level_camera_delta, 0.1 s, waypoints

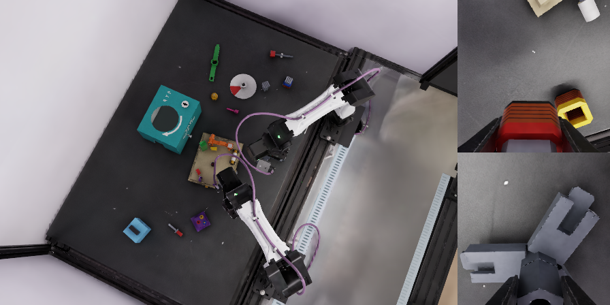R 159 1310 298, 0 100 0, -93 0 38, 24. L 41 1277 107, 1 100 1, 77 -1 64, 32. Camera 1369, 0 98 22, 100 0 0

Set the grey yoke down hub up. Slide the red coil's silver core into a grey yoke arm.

R499491522500480501476 L500490506500494502468
